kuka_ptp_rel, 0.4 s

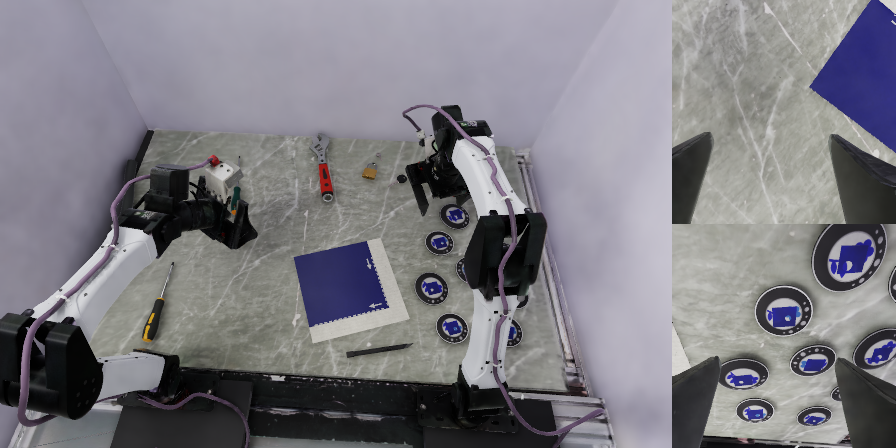R joints 8 123 115 -70 3 -10, 429 -259 135, 22 -1 -98, 30 -95 8, 86. L joints -7 73 53 -24 28 13, 324 192 173, 58 -55 -60, -59 -79 15, 86. Camera -133 -42 920, 53 3 -85, 6 -100 1

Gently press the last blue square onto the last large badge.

R: PTP_REL {A1 0.07, A2 -0.19, A3 -0.39, A4 0.11, A5 0.16, A6 0.17}
R: GRIP(87.0)
L: PTP_REL {A1 0.14, A2 -0.15, A3 0.04, A4 -0.21, A5 0.10, A6 0.11}
L: GRIP(86.7)
